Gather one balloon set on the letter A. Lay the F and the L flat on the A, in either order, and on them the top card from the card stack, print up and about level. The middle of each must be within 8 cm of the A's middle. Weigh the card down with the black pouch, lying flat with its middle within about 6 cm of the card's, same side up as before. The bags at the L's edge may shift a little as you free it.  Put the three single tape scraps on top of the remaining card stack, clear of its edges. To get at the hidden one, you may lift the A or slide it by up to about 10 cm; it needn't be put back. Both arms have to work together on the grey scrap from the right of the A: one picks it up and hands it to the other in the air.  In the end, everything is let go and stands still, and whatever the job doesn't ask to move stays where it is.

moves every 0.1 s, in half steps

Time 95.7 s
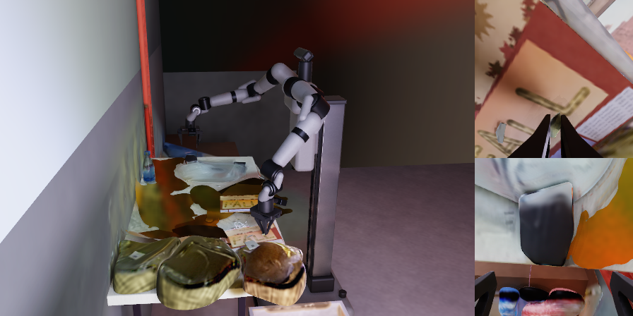C520 R435684801494600499402494479089e525610814 L528702590501600499576498435007e572589620

L497510497
L496508498
L496508498
L496508498
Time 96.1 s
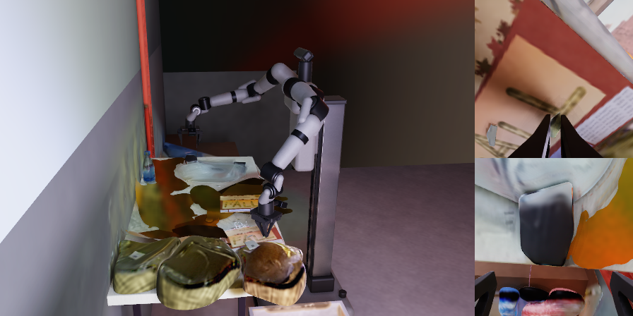C520 R435684801494600499402494479089e525610814 L528704588501600499576498435007e571591620

L496506501
L497502505
L495500507
L496498504
L494498505
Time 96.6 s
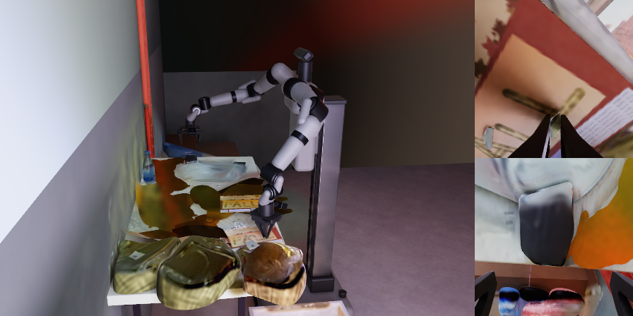C520 R435684801494600499402494479089e525610814 L528705588501600499576498434007e571592620

L494498505
L496500504
L497498503
hold
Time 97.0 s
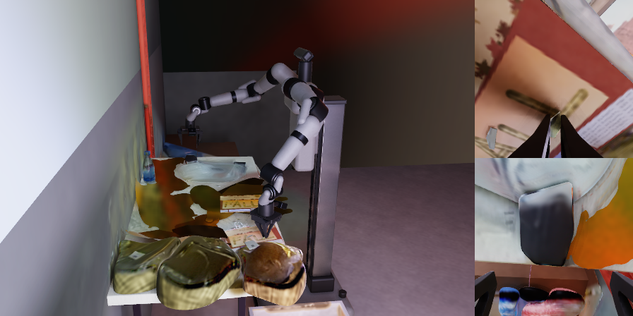C520 R435684801494600499402494479089e525610814 L528705589501600500575499434007e571592620

hold
hold
L500500500500500500511
L500500500500500500511
L500500500500500500508
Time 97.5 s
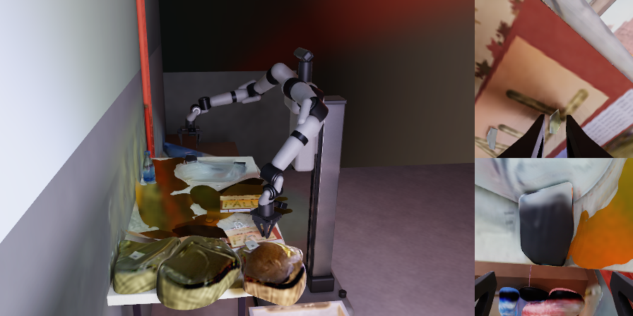C520 R435684801494600499402494479089e525610814 L528705589501600500575499434016e571592620

hold
hold
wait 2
L503468500
L504436502
